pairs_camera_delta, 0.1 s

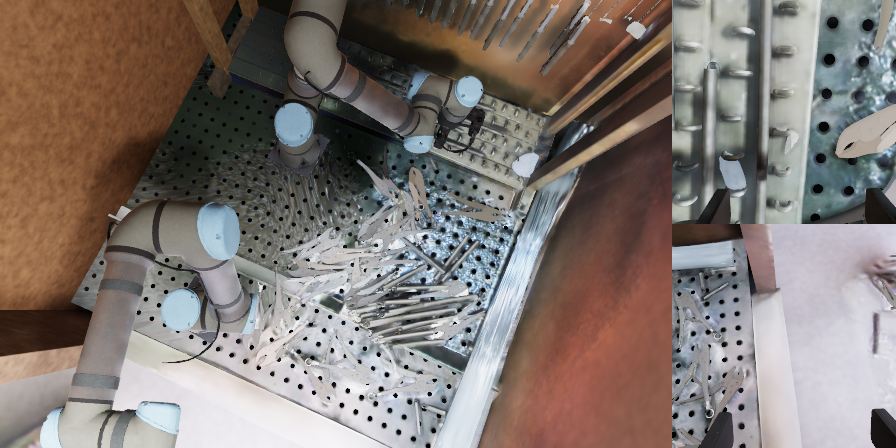R -211 564 941, 42 40 82, -48 86 -17, 87. L 352 -305 1472, 0 19 98, -33 93 -18, 87. Camera 1586, 0 -19 -98

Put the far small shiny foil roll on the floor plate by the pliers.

L: position x=+1 y=+2 z=+6 rotation rx=+0.0 ry=-0.8 rz=-4.9 grip=-40
